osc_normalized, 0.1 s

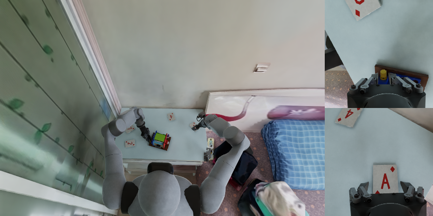R 641 -269 15, 32 25 -91, 61 -79 0, 75. L 486 125 32, -41 -36 -84, 91 -25 -34, 24. Camera -103 -24 1396, 56 3 -83, 3 -100 -2

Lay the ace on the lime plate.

[0.003, 0.002, -0.014, 0.000, 0.000, 0.000, -0.62, -0.001, -0.001, -0.002, 0.000, 0.000, 0.000, 0.45]
